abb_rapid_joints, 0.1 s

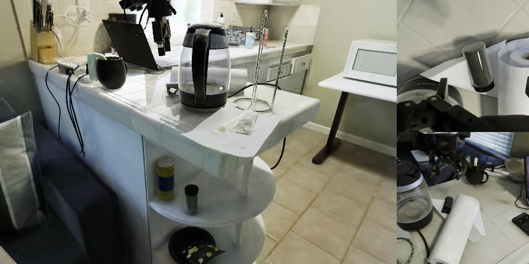R joints 17 33 5 -68 -9 101 81, 692 224 143, 6 -9 -99, 86 51 1, 87. Camera 44 -370 281, 74 51 -44, 58 -81 3
MoveAbsJ [16.8,32.7,4.8,-67.9,-8.9,101.5,81.4], vmax, fine, tool0;
g_MoveTo 87.4;

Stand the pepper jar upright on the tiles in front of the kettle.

MoveAbsJ [17.6,31.3,4.4,-71.0,-10.7,103.9,81.7], vmax, fine, tool0;
g_MoveTo 60.1;
